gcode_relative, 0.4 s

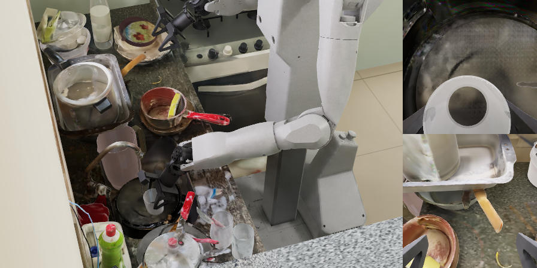R 454 -239 401, 81 0 -59, 0 -100 -1, 89. L 613 240 112, 54 1 -84, 0 -100 -1, 67. Base. Head 0 60. Camera 898 1670 1894, -21 -67 -71, -95 30 0

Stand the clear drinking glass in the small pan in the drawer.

T1 G91 G1 X0.0 Y0.0 Z0.0 A0.0 B0.0 C0.0 S89.2
T2 G91 G1 X0.3 Y-3.8 Z-23.1 A0.1 B0.0 C-0.1 S90.0
